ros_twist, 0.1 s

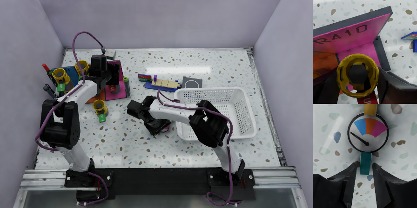R 219 21 26, 20 -27 -94, -81 -58 -1, 27. L 463 232 116, 76 -12 -64, -15 -99 0, 56. Camera -165 19 967, 49 -1 -87, -1 -100 0

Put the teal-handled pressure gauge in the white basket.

right_twist: {linear: {x: 0.000, y: 0.000, z: 0.000}, angular: {x: 0.00, y: 0.00, z: 0.00}}
right_gripper: {position: 0.026}
left_twist: {linear: {x: 0.000, y: 0.000, z: 0.000}, angular: {x: 0.00, y: 0.00, z: 0.00}}
left_gripper: {position: 0.042}
